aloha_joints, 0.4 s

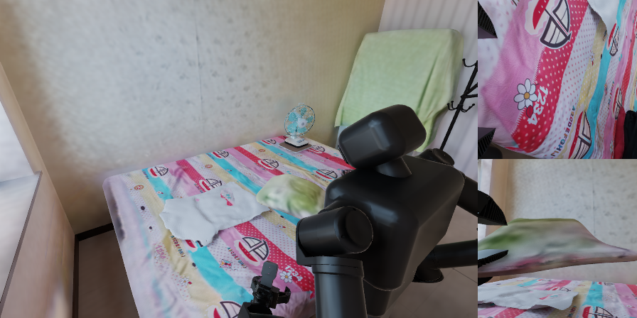R joints 59 -25 10 -116 -102 -12 52, 216 -240 227, 97 16 17, 17 3 -99, 28. L joints 42 33 -3 -117 -1 3 -37, 229 137 91, 41 -72 -56, -87 -50 0, 94. Camera -185 594 947, 74 -51 -45, -57 -82 0
[0.727, 0.574, -0.059, -2.036, -0.025, 0.049, -0.648, 1.00, 1.029, -0.438, 0.179, -2.026, -1.787, -0.207, 0.911, 0.30]

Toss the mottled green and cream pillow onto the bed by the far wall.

[0.727, 0.574, -0.059, -2.036, -0.025, 0.049, -0.648, 1.00, 1.102, -0.472, 0.044, -2.321, -1.848, -0.259, 0.740, 0.00]
